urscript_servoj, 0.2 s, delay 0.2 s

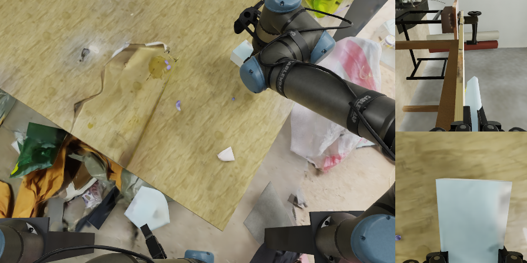R joints -54 -110 -107 -55 90 -10, 525 -230 64, 0 0 -100, 72 -69 0, 48. L joints -187 -136 -106 -116 146 -268, 42 103 13, 88 48 0, 1 0 100, 9. Camera 24 15 1018, 28 -6 -96, -2 -100 6
servoj([-0.9387, -1.9240, -1.8648, -0.9525, 1.5791, -0.1780]) # right
rq_move(114) # right
servoj([-3.2688, -2.3785, -1.8543, -2.0163, 2.5420, -4.6838]) # left
rq_move(228) # left

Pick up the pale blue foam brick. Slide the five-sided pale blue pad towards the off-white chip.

servoj([-0.8177, -1.9417, -1.8503, -0.9521, 1.5754, -0.4506]) # right
rq_move(232) # right
servoj([-3.3477, -2.5124, -1.6482, -2.1036, 2.4894, -4.7010]) # left
rq_move(255) # left
